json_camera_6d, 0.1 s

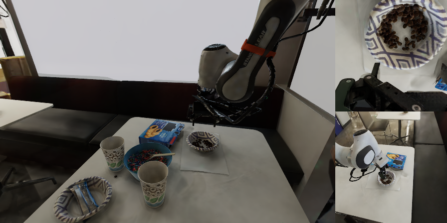R 162 63 729, 4 78 63, -99 -4 11, 88. Camera 461, -1 -91 -41
{"arm": {"position": [0.162, 0.063, 0.729], "rotation": [-0.114, 0.625, -0.772, -0.993, -0.039, 0.115], "gripper": 0.088}}

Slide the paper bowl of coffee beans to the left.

{"arm": {"position": [0.159, 0.057, 0.736], "rotation": [-0.129, 0.644, -0.754, -0.991, -0.049, 0.128], "gripper": 0.088}}
